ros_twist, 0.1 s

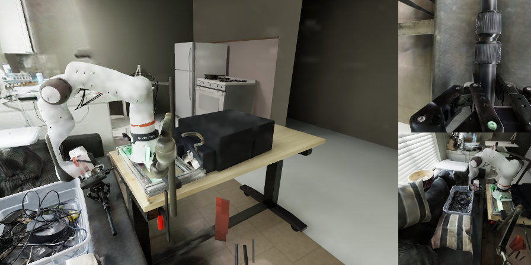R 195 -205 -296, -27 24 -93, 96 -2 -29, 24. Camera 296 986 496, -50 -80 -33, -85 53 0

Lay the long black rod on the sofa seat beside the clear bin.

twist: {linear: {x: 0.000, y: 0.000, z: 0.000}, angular: {x: 0.00, y: 0.00, z: 0.00}}
gripper: {position: 0.000}
